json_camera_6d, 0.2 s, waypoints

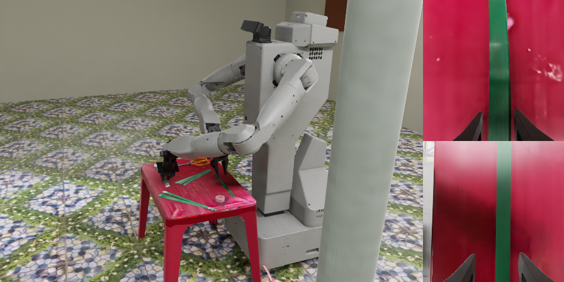R 52 162 1959, 22 97 -8, -94 19 -28, 35. L -234 188 1976, -23 69 68, 94 -4 35, 26. Camera 870, 0 -94 -34
{"right": {"position": [0.052, 0.162, 1.959], "rotation": [0.258, -0.134, -0.957, -0.942, 0.186, -0.280], "gripper": 0.035}, "left": {"position": [-0.234, 0.188, 1.976], "rotation": [-0.268, -0.722, 0.638, 0.935, -0.037, 0.351], "gripper": 0.026}}

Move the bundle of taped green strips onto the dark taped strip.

{"right": {"position": [0.052, 0.162, 1.959], "rotation": [0.261, -0.135, -0.956, -0.941, 0.187, -0.283], "gripper": 0.035}, "left": {"position": [-0.234, 0.186, 1.975], "rotation": [-0.270, -0.722, 0.637, 0.934, -0.035, 0.357], "gripper": 0.026}}
